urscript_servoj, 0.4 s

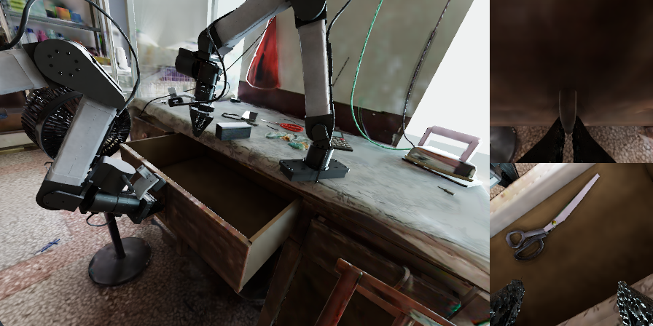R joints 49 111 75 -47 -7 -38, 234 -102 291, 0 17 -99, 100 -6 -1, 80. L joints -78 162 45 82 -16 -10, 125 13 76, 42 -71 -56, -86 -51 0, 9. Camera -391 -21 498, 82 -35 -44, -32 -94 15
servoj([0.8533, 1.9336, 1.3107, -0.8128, -0.1171, -0.6549]) # right
rq_move(39) # right
servoj([-1.3678, 2.8321, 0.7817, 1.4338, -0.2784, -0.1762]) # left
rq_move(231) # left

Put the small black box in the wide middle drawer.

servoj([0.6418, 1.7176, 1.3399, -1.0501, -0.1793, -1.0875]) # right
rq_move(37) # right
rq_move(255) # left
